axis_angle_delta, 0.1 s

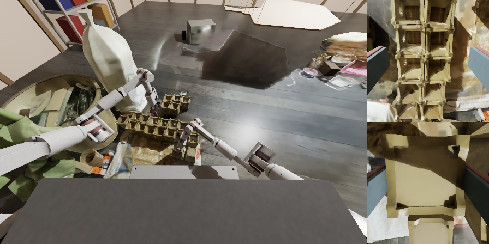R 463 45 183, 6 23 -97, 97 -25 0, 69. L 673 193 359, -3 -11 -99, -99 17 1, 77. Base. Camera 117 0 1046, 56 1 -83, 1 -100 0

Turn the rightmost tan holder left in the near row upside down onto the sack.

right position: 0.0 -0.2 -3.3; rotation: -0.99 0.09 -0.14 0.4; gripper: 2.7
left gripper: 7.8
base: 0.0 0.0 0.0
